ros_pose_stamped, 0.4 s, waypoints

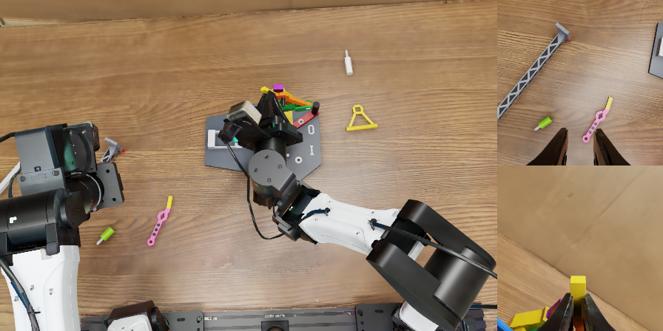R 399 1 219, 100 -5 -1, -3 -75 66, 8. L 246 289 246, 46 8 -89, 16 -99 -1, 19. Camera 34 27 900, 33 2 -94, -4 -100 -4
right_pose: {position: {x: 0.3992, y: 0.0011, z: 0.2186}, orientation: {x: 0.671, y: 0.231, z: 0.653, w: 0.264}}
right_gripper: {position: 0.0084}
left_pose: {position: {x: 0.2464, y: 0.2891, z: 0.2456}, orientation: {x: -0.968, y: -0.077, z: -0.239, w: 0.023}}
left_gripper: {position: 0.0192}

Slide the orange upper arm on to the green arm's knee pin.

right_pose: {position: {x: 0.4000, y: 0.0093, z: 0.2066}, orientation: {x: 0.647, y: 0.291, z: 0.625, w: 0.326}}
right_gripper: {position: 0.0000}
left_pose: {position: {x: 0.2464, y: 0.2891, z: 0.2456}, orientation: {x: -0.968, y: -0.078, z: -0.239, w: 0.023}}
left_gripper: {position: 0.0180}
